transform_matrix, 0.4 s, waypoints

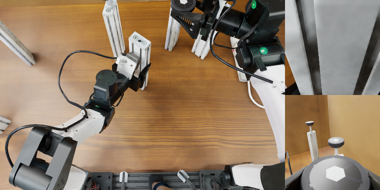R 406 -57 435, 44 90 -3, 89 -44 -5, 57. L 388 42 176, 78 -58 -23, -59 -80 1, 61. Camera 28 32 911, 31 1 -95, -2 -100 -2
right matrix: 0.060 0.895 0.442 0.406 0.006 -0.444 0.896 -0.057 0.998 -0.052 -0.032 0.435; gripper: 0.057
left matrix: 0.192 -0.593 0.782 0.388 -0.130 -0.805 -0.579 0.042 0.973 0.010 -0.231 0.176; gripper: 0.061

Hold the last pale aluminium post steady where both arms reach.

right matrix: 0.014 1.000 0.010 0.391 0.007 -0.010 1.000 0.010 1.000 -0.014 -0.007 0.437; gripper: 0.044
left matrix: 0.167 -0.587 0.792 0.391 -0.112 -0.810 -0.576 0.042 0.980 0.007 -0.201 0.174; gripper: 0.044
